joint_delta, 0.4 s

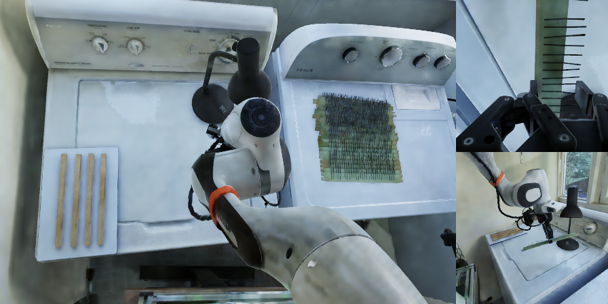R joints 10 2 -3 -141 -8 152 31, 516 64 112, 16 -5 -99, 29 96 0, 47. Camera 278 222 875, 26 -20 -95, 2 -98 21

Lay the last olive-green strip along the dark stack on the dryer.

R494510505511505495492490
